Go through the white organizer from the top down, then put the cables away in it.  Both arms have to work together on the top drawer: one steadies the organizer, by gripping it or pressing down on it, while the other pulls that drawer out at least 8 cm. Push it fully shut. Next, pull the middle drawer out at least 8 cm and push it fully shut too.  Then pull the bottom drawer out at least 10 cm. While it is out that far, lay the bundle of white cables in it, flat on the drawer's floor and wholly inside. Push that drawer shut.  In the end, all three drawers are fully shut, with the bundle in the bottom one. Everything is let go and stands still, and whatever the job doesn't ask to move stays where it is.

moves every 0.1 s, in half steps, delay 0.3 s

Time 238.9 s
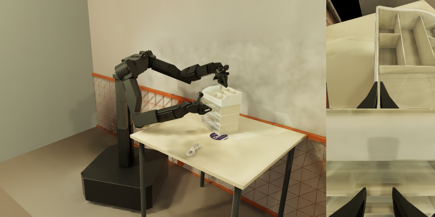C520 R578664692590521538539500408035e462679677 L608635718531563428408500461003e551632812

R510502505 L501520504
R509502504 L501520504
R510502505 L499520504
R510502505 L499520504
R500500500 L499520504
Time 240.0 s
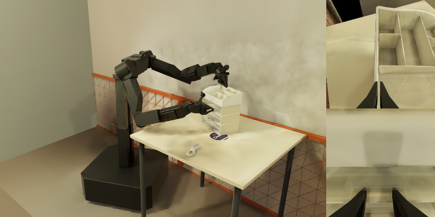C520 R581665693590521538539500408037e465679678 L608635718532562428408500460003e551632812

R499500513500496500519 L497520503
R491500511500498500519 L499520502
R485502504500498500518 L497520503
R467498487501500498506 L497520503
R447498476 L497520503
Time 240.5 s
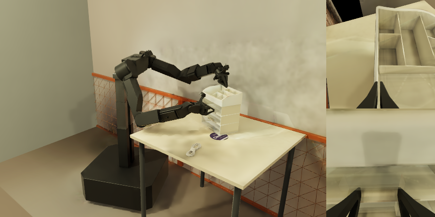C520 R581665693590521538539499408063e463679677 L608635718532562428408500460003e551632812

R431498470 L497520503
R433496471 L497520503
R448496478 L497520503
R457496481 L497520503
R460496482 L497520503
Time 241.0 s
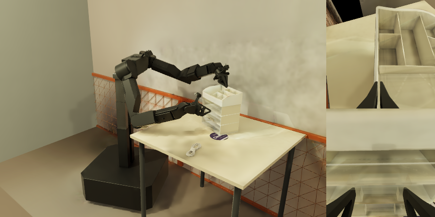C520 R571665689590520539539501408064e457680676 L608635718532562428408501460003e551632812

R462496484 L497520503
R467496487 L497520503
R474496489 L497520503
R476496490 L497520503
R476496490 L497520503
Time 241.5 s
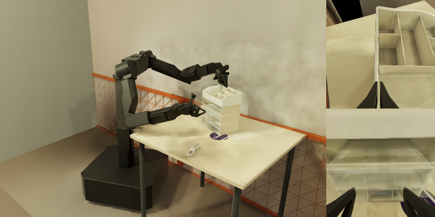C520 R564665686590520538539501408064e449680674 L608635718532562428408501460003e551632812

R476496490 L497520503
R476496490 L497520503
R479496492 L497520503
R483494492 L497520503
R486494496 L497520503
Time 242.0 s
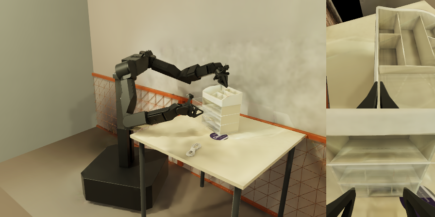C520 R561665685590520538539501408064e446680673 L608635718532562428408501460003e551632812

R488496495 L497520503
R489494497 L497520503
R491496496 L497520503
R491496496 L497520503
R493496498 L497520503
R496496499 L497520503
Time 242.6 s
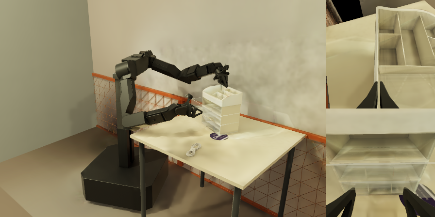C520 R559665684590520538539501408064e444680673 L608635718532562428408501460003e551632812

R498496499 L497518503
L497520503
L497520503
L497520503
R512496505 L497520503
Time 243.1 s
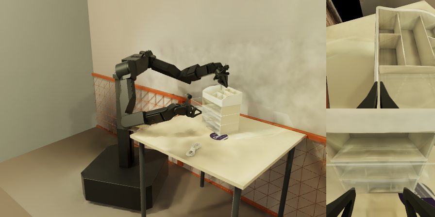C520 R558665684590521538539500408064e445680673 L608635718532562428408501460003e551632812

R522494510 L497520503
R545496520 L497520503
R562494526 L497520503
R552496522 L497520503
R545496518 L497520503
R542496517 L497520503
R547496520 L497520503
R540496516 L497520503
